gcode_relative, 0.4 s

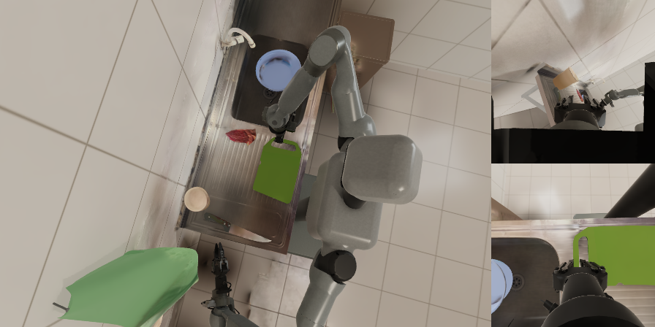R 242 -279 147, -18 0 -98, 0 100 0, 23. L 407 283 271, 35 -93 -14, -45 -29 84, 35. Camera 315 160 1578, 5 -19 -98, -97 -25 0

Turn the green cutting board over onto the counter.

T1 G91 G1 X0.0 Y0.1 Z-3.8 A0.0 B0.0 C0.0 S0.0
T2 G91 G1 X0.0 Y0.0 Z0.0 A0.0 B0.0 C0.0 S35.8
